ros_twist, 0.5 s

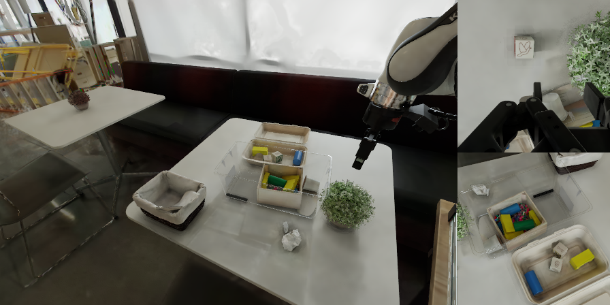R 328 -127 144, 10 16 -98, -3 99 15, 49. Camera 270 473 542, 56 -61 -56, -77 -64 -7

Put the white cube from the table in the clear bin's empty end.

twist: {linear: {x: -0.021, y: -0.040, z: -0.106}, angular: {x: 0.01, y: 0.02, z: -0.03}}
gripper: {position: 0.049}
